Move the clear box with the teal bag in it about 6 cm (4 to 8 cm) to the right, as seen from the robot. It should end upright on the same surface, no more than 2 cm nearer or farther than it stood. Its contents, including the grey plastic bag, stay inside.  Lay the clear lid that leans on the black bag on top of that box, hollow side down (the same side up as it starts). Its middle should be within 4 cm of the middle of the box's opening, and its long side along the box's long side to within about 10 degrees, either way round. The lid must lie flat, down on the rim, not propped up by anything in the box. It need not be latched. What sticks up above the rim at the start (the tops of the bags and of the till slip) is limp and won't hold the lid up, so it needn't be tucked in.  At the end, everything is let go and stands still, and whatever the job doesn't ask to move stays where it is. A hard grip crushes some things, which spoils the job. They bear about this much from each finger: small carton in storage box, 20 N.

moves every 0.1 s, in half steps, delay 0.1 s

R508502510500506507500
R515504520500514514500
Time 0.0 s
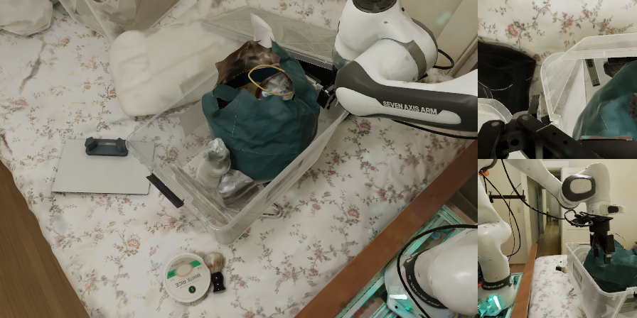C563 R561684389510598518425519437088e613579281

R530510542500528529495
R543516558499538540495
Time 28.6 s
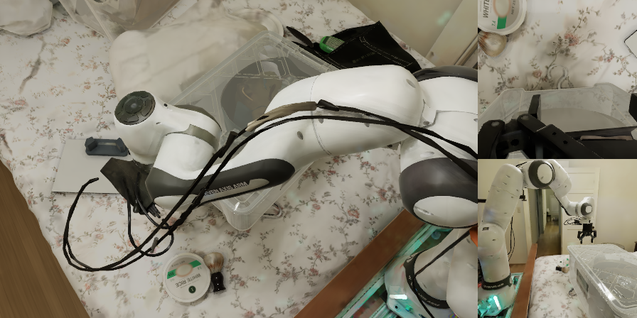C563 R454705334500600501427499569087e564597306

R478422490
R487452491
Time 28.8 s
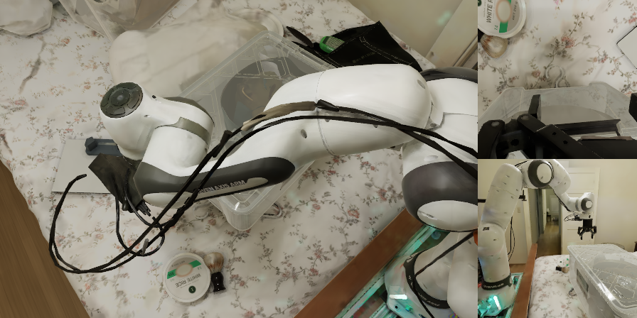C563 R452697334500600502427499569087e564597305

R491480492
R492496490
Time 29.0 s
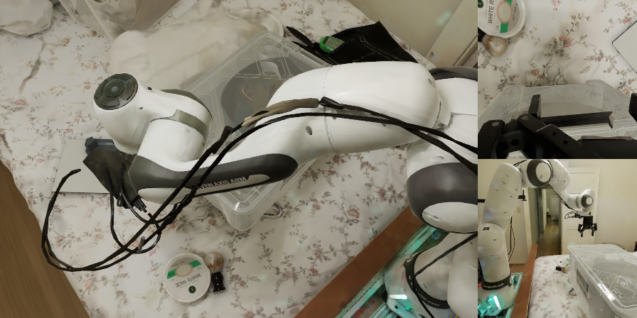C563 R452693334500600502427498569087e565596304

R491498489
R491498489
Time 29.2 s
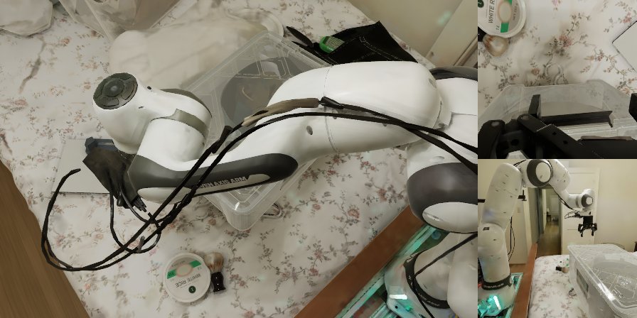C563 R452693334500600502428499569087e565596304

R491498492
R492498497
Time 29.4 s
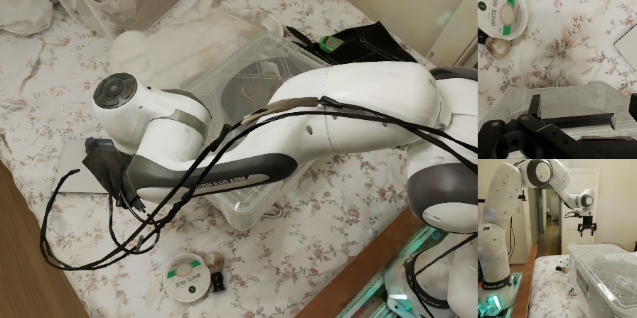C563 R452693333500600501428499569087e565596304

R494500501
R495502504
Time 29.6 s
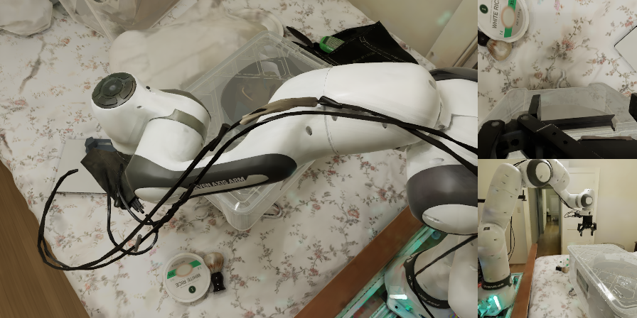C563 R451693332500600500428500570087e565596304

R496502502
R499502502
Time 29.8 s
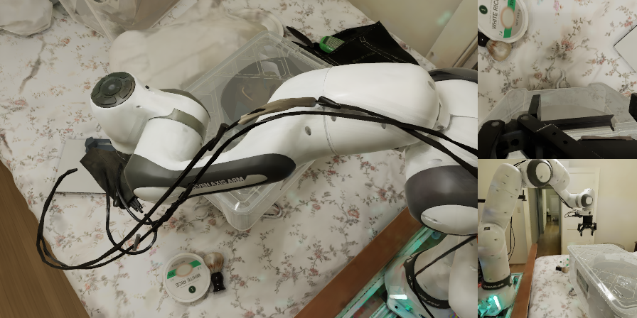C563 R451693332500600500428500570087e564596304

hold
hold
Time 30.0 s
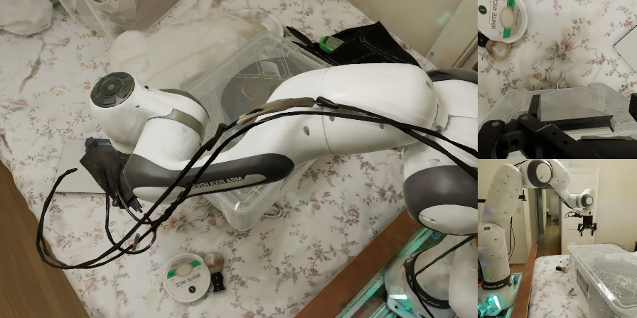C563 R451693332500600500428500570087e564596304

hold
hold
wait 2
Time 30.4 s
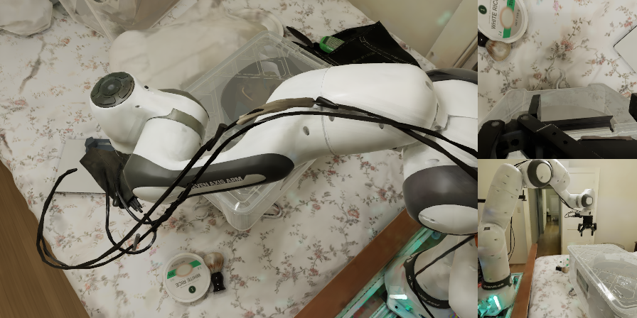C563 R451693332500600500428500570087e564597304

hold
hold
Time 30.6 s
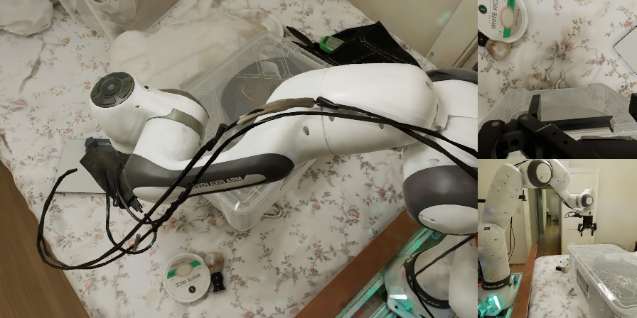C563 R451693332500600500428500569087e564597304

hold
hold
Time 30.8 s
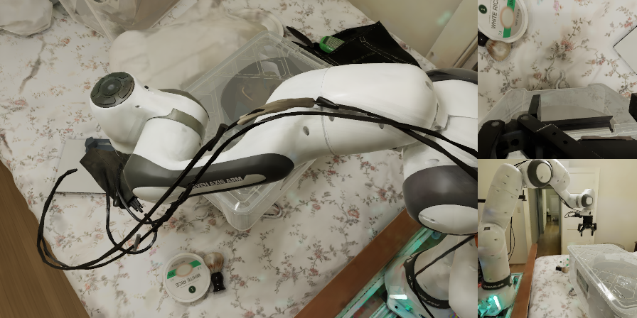C563 R451693332500600500428500569087e564597304

hold
hold
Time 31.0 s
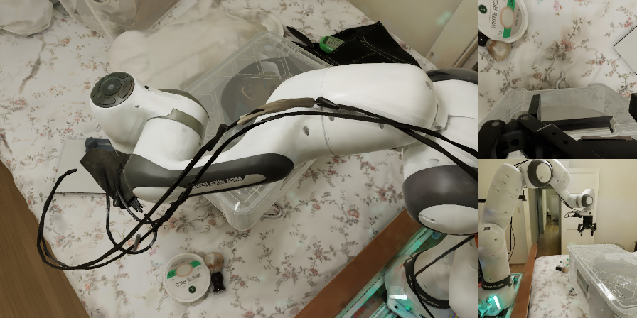C563 R451693332500600500428500569087e564597304

hold
hold
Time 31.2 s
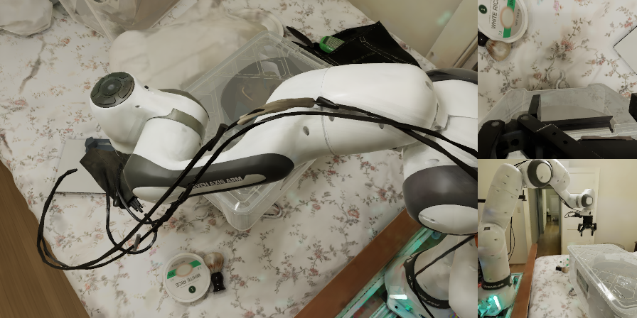C563 R451693332500600500428500569087e564597304

done
